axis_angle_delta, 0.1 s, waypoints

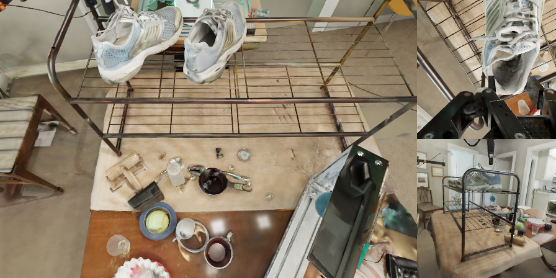R 481 -145 471, 6 -5 -100, 48 88 -1, 43. Camera 908 65 739, -45 0 -89, 0 100 0

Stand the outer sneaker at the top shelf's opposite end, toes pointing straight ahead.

position: 1.5 0.3 0.4; rotation: 0.36 0.35 -0.86 5.5; gripper: 4.3
